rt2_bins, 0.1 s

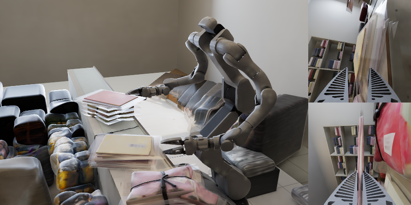R 429 -387 194, 95 30 8, 7 3 -100, 11. L 407 267 100, 90 -42 -14, -20 -10 -97, 59. Camera 987 1682 918, -33 -88 -34, -94 35 0

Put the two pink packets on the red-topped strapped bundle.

0 125 107 128 127 128 123 255 131 126 124 137 125 123 127
